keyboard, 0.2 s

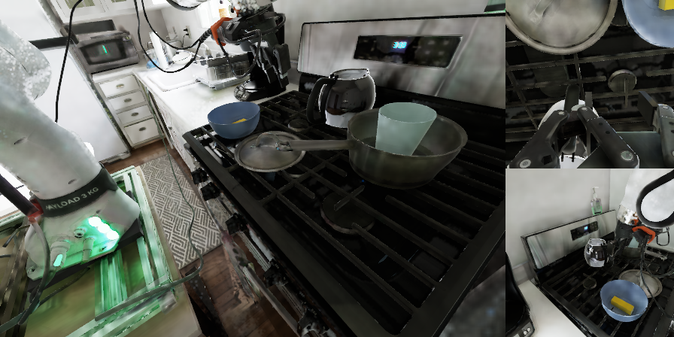R 47 169 585, 26 96 14, -46 0 89, 56. Camera 356, -8 62 78, 99 13 0

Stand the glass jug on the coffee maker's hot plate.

> d24 r7 s5 i1 e1 l3
